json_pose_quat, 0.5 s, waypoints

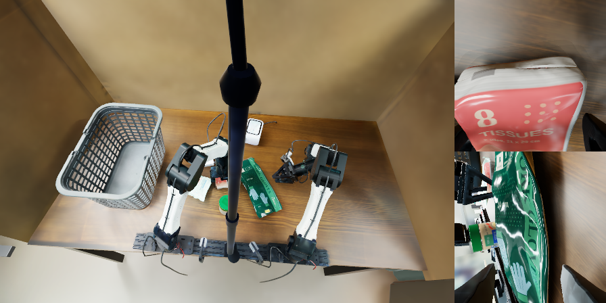R 325 -198 49, -24 88 -40, 10 -39 -92, 54. L 287 57 20, -26 -4 -96, 19 -98 -1, 74. Camera -147 15 979, 54 3 -84, 8 -100 1
{"right": {"position": [0.325, -0.198, 0.049], "rotation": [0.541, -0.831, -0.107, 0.075], "gripper": 0.054}, "left": {"position": [0.287, 0.057, 0.020], "rotation": [0.008, 0.986, 0.096, -0.133], "gripper": 0.074}}

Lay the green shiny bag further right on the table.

{"right": {"gripper": 0.053}, "left": {"position": [0.287, 0.071, 0.071], "rotation": [0.013, 0.993, 0.069, -0.093], "gripper": 0.083}}
